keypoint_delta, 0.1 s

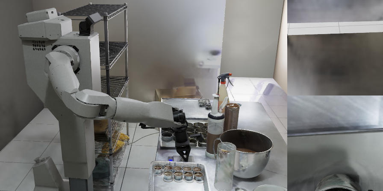R 201 829 1411, 23 97 -1, -8 0 -100, 40. L 70 942 2017, 91 38 -16, -17 -1 -99, 89. Camera 873, 0 34 94, 100 0 0

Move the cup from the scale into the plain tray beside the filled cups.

R495475497498501460504500540 L500500500
